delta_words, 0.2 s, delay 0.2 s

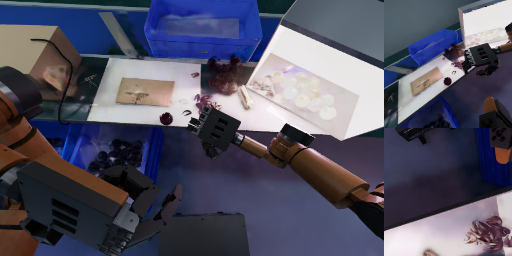R 50 657 233, -7 99 15, 43 17 -89, 58, tips -96 -73 150, -109 -132 153, -84 -150 151, -37 -90 43, -19 -109 36. L -108 364 15, 21 79 58, 97 -21 -6, 91, tips -95 65 157, -132 160 151, -109 181 149, -36 90 43, -18 109 35. Base. Head 20 45. Camera 742, 1 93 38, 100 -1 0

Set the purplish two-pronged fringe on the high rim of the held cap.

R right 0 close 1i500500500m500500500l500500500 L right 0 close 1t500500500i500500500m500500500r500500500l500500499 B519500503
